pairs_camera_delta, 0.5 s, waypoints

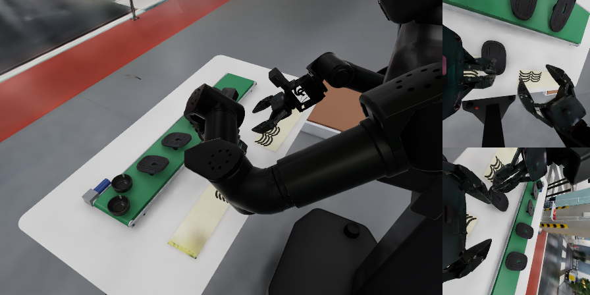R 101 -87 1086, -75 40 52, 11 -71 69, 96. L 69 12 1020, 43 39 81, 84 17 -52, 4. Camera 799, 0 -70 -72

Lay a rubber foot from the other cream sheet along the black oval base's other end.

R: position x=-24 y=+22 z=-15 rotation rx=-0.6 ry=+5.4 rz=+2.9 grip=-1 | L: position x=-8 y=-12 z=-20 rotation rx=-0.1 ry=+0.0 rz=-0.1 grip=+12
